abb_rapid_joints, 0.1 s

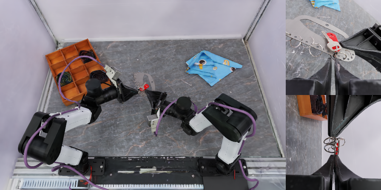R joints 42 104 25 78 -24 -81, 295 17 147, 40 92 0, 14 -7 99, 2. L joints -19 82 28 44 41 -18, 302 72 154, 48 -87 -13, -76 -49 42, 4. Camera -164 2 955, 49 4 -87, 1 -100 -4
T_ROB_R: MoveAbsJ [42.3,103.5,25.5,77.8,-23.6,-81.3], vmax, fine, tool0;
T_ROB_R: g_MoveTo 1.8;
T_ROB_L: MoveAbsJ [-19.4,81.7,28.0,43.8,41.2,-18.1], vmax, fine, tool0;
T_ROB_L: g_MoveTo 3.8;

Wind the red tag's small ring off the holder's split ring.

T_ROB_R: MoveAbsJ [42.2,103.4,25.6,75.9,-23.6,-81.0], vmax, fine, tool0;
T_ROB_R: g_MoveTo 0.0;
T_ROB_L: MoveAbsJ [-19.7,82.2,29.0,45.1,41.1,-18.4], vmax, fine, tool0;
T_ROB_L: g_MoveTo 4.0;
